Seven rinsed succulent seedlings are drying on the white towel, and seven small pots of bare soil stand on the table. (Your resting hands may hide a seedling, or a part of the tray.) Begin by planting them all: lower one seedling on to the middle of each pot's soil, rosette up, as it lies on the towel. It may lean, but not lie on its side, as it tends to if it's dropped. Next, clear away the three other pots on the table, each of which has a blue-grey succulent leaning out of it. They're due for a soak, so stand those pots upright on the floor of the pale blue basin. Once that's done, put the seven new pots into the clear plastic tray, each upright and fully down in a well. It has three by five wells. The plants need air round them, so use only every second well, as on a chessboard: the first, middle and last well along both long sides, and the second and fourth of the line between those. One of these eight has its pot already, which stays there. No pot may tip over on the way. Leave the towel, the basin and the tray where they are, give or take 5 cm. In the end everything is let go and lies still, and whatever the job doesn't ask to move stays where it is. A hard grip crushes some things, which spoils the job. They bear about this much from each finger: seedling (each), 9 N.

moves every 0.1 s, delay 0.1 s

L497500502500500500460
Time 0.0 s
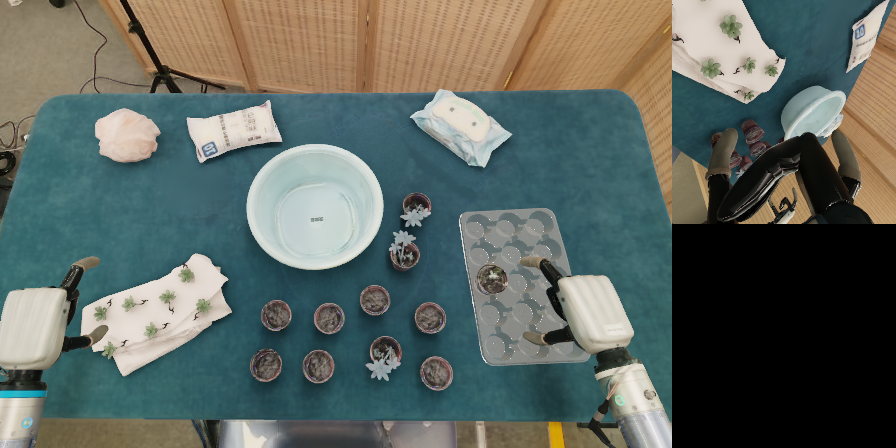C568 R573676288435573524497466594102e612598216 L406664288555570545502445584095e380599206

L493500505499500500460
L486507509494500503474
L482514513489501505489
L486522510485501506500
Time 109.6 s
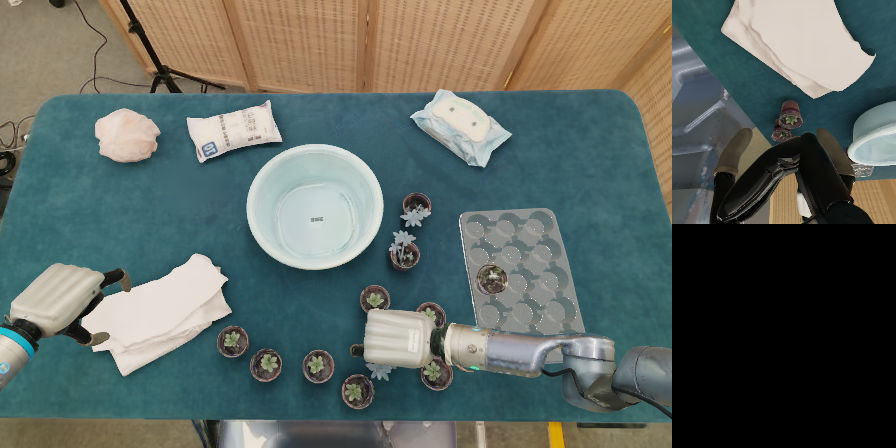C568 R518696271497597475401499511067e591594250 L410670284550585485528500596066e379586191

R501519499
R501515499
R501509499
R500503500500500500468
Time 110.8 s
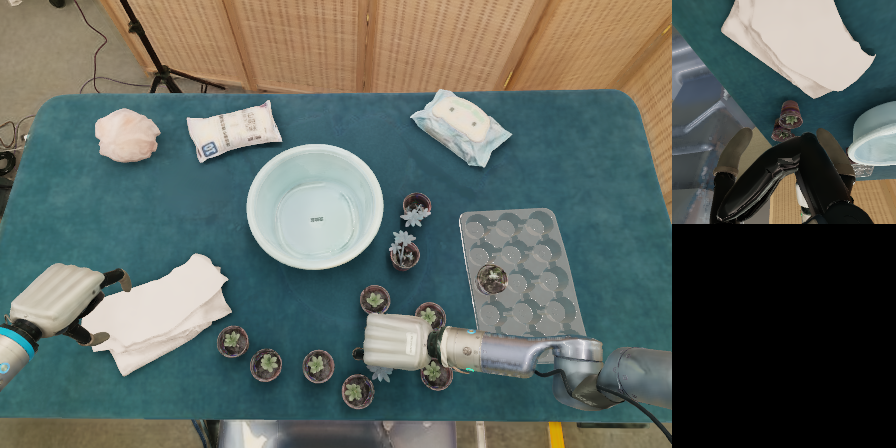C568 R518700270497597474401500510051e590598251 L410670284550585485528501596066e379586191

R491457515500510500500
R485460523500515500500
R483468527500518500500
R482477526498517501500
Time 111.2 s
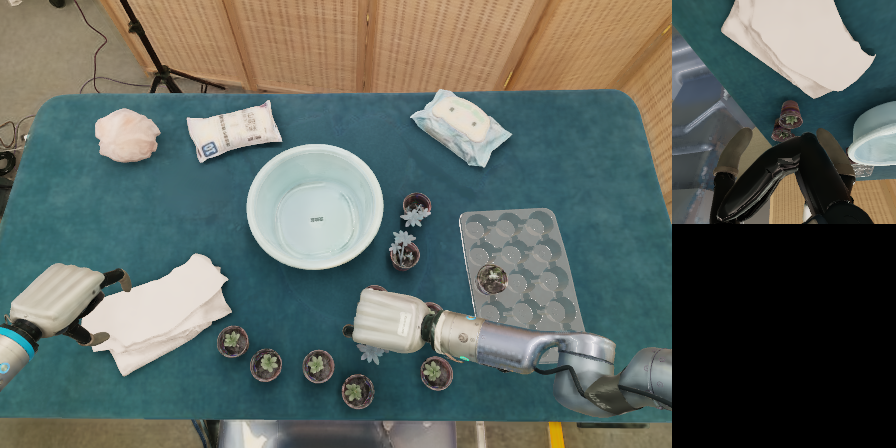C568 R513683279494597478404501528051e594589248 L410670284550585485528501596066e379586191

R482483523497515502500
R487491512496510502500e491498509
R492496503496507502500
R490495513499508501500
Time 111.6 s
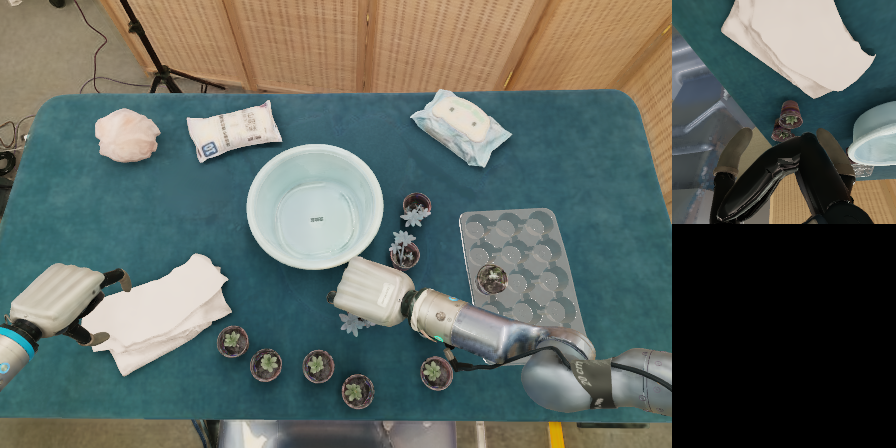C568 R508679286490597477409500540051e593590248 L410670284550585485528501596066e379586191

R484492524499513501500
R480491530500515501500
R481495529500515500500
R480497528500514500500
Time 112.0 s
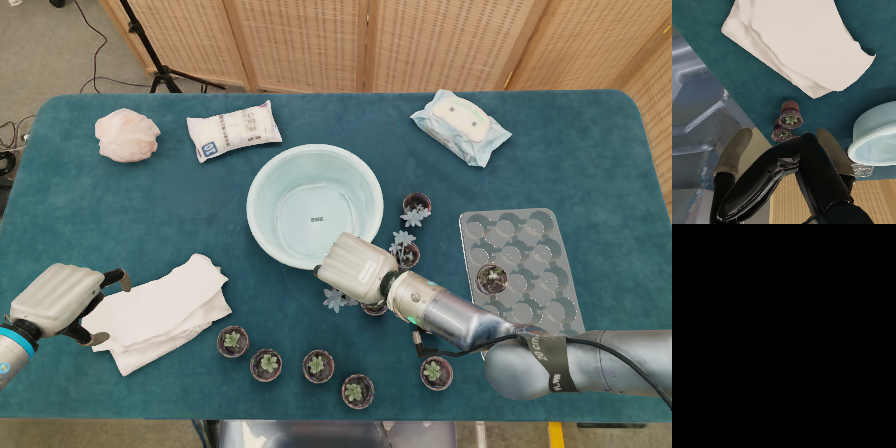C568 R501676295486597479417500555051e581585257 L410670284550585485528501596066e379586191

R480497529500514500500
R480498528499514500500
R480499528499515500500
R480500528500514500500
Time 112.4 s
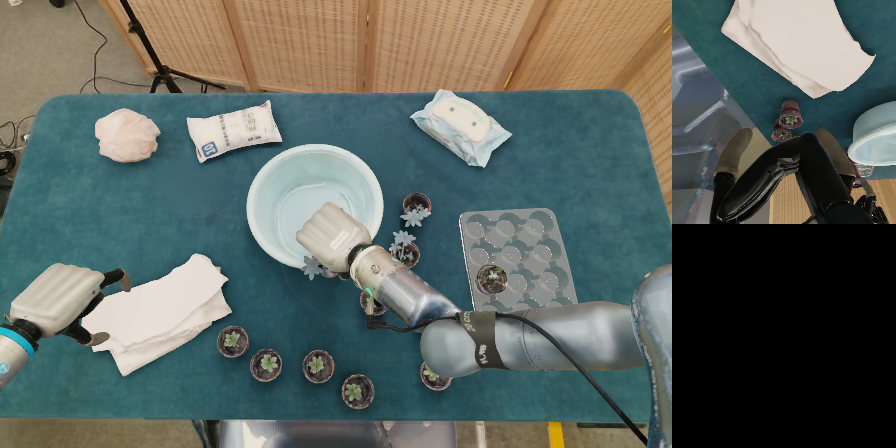C568 R493676307482597481430500571051e564583263 L410670284550585485528501596066e379586191

R480501528500514500500
R480503528500514500500
R480504527500514501500
R488503514500508501500
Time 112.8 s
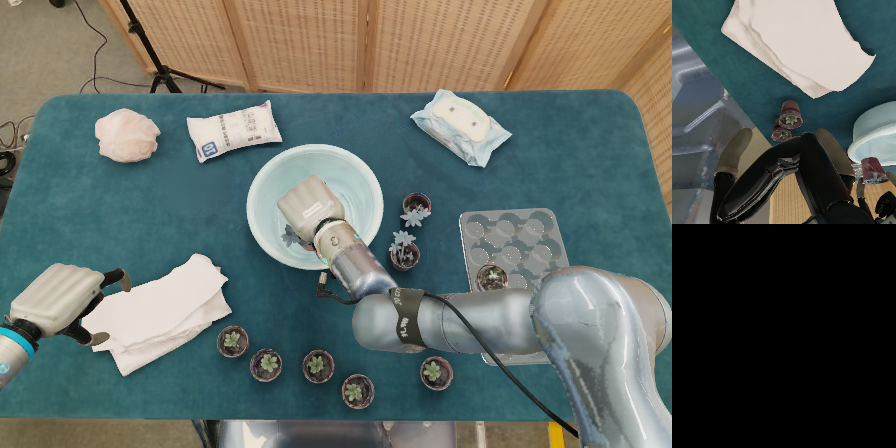C568 R485676319479597486445500584051e548584265 L410670284550585485528501596066e379586191

R490505512500507500500
R489508516500508500500
R488507514500508501500
R493505507499505500500
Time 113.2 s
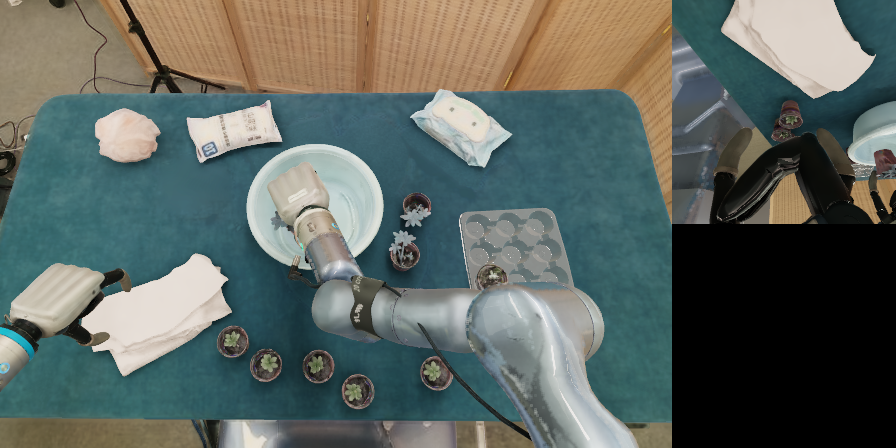C568 R480679326477597489456500590051e537588264 L410670284550585485528501596066e379586191

R495506504
R496508505
R497510503
R498508503500501500500
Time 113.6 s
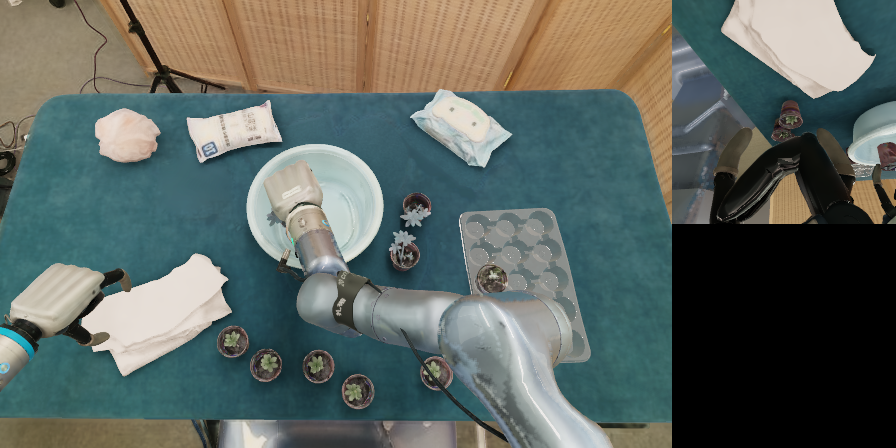C568 R478682328477597489458500591051e534592263 L410670284550585485528501596066e379586191

R499507503
R499506503
R498506503500501501500
R498505503
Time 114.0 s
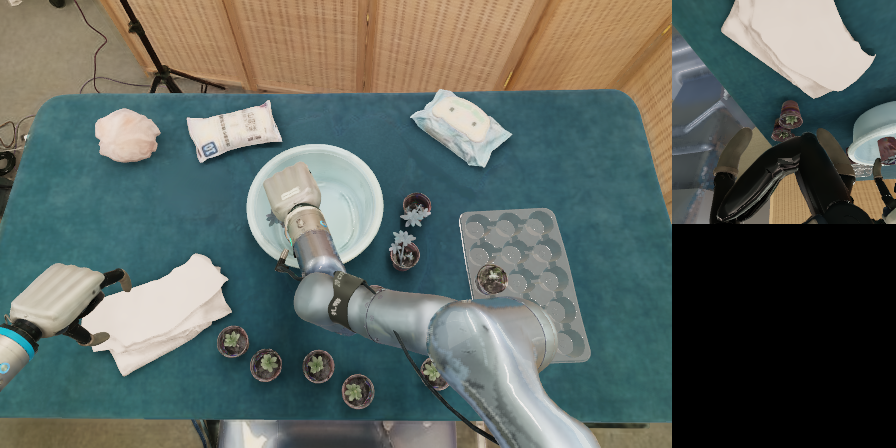C568 R477684329477597489459500591051e532595263 L410670284550585485528501596066e379586191

R499503501
hold
hold
hold
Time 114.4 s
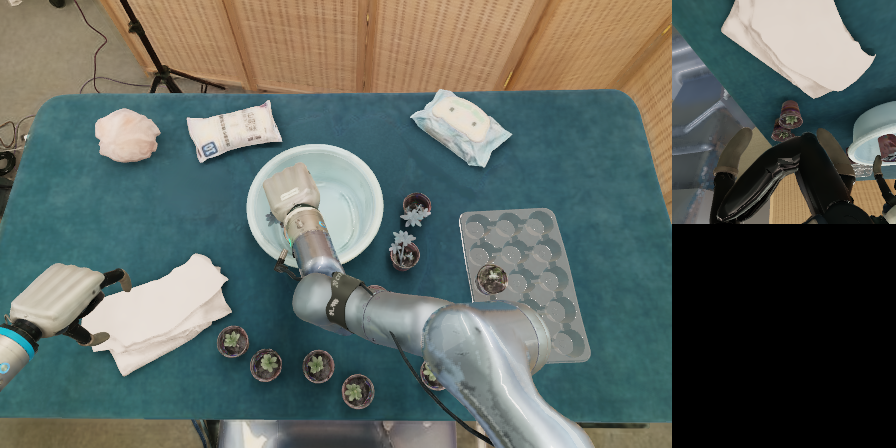C568 R477686329476597489459500591051e531597262 L410670284550585485528501596066e379586191

R500508501
R500515501
R500524498
R501528499
R501527499
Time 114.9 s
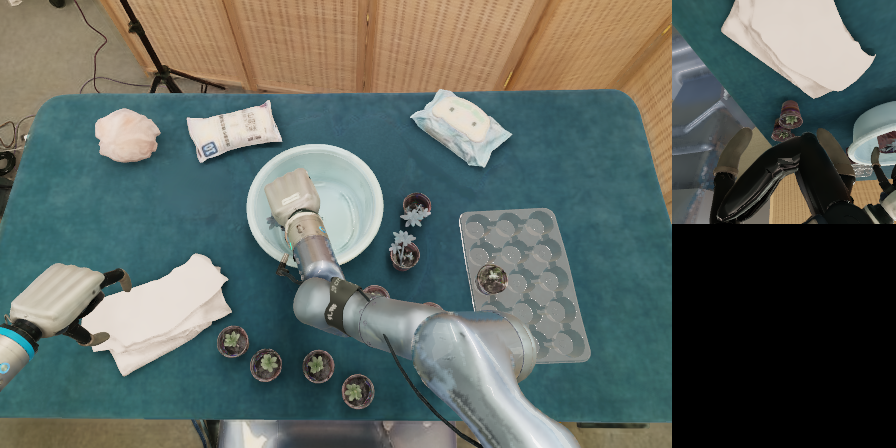C568 R477692330476596490459500591051e530602261 L410670284550585485528501596066e379586191

R501522499
R501515500
R501510500
R501505500500500499526
